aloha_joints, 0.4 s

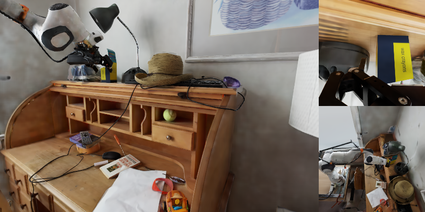R joints 37 4 -27 -110 29 159 -36, 732 130 480, 69 27 -67, -37 93 0, 84. Camera 228 -654 460, 77 61 -19, 62 -78 1
[0.637, 0.062, -0.476, -1.912, 0.508, 2.776, -0.621, 1.00]

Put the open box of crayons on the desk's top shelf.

[0.638, -0.123, -0.464, -2.081, 0.375, 2.805, -0.535, 1.00]
